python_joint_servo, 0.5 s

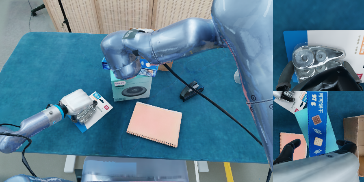R joints 119 -78 17 -81 63 73 -59, 468 30 230, 2 17 -98, 99 -14 0, 79, tips 10 81 130, 3 145 142, -8 83 87, -26 81 81, -40 82 67. L joints -29 -76 -5 -95 86 47 41, 334 231 17, -11 -13 -99, 76 -66 0, 82, tips 19 83 125, 32 152 135, 33 87 88, 41 86 64, 54 83 51. Camera 0 0 697, 56 2 -83, 6 -100 1
right.servo_j([2.080, -1.364, 0.298, -1.412, 1.096, 1.278, -1.038])
right.gripper.move(0.079)
right.move_thumb(0.010, 0.081, 0.130)
right.move_index(0.003, 0.145, 0.142)
right.move_middle(-0.008, 0.083, 0.087)
right.move_ring(-0.026, 0.081, 0.081)
right.move_little(-0.040, 0.082, 0.067)
left.servo_j([-0.502, -1.323, -0.090, -1.655, 1.505, 0.828, 0.710])
left.gripper.move(0.082)
left.move_thumb(0.019, 0.083, 0.125)
left.move_index(0.032, 0.152, 0.135)
left.move_middle(0.033, 0.087, 0.088)
left.move_ring(0.041, 0.086, 0.064)
left.move_little(0.054, 0.083, 0.051)

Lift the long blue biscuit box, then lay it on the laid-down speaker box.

right.servo_j([2.058, -1.495, 0.272, -1.351, 1.024, 1.273, -0.964])
right.gripper.move(0.076)
left.servo_j([-0.513, -1.237, -0.104, -1.745, 1.480, 0.814, 0.718])
left.gripper.move(0.103)
left.move_thumb(0.020, 0.074, 0.130)
left.move_index(0.031, 0.161, 0.133)
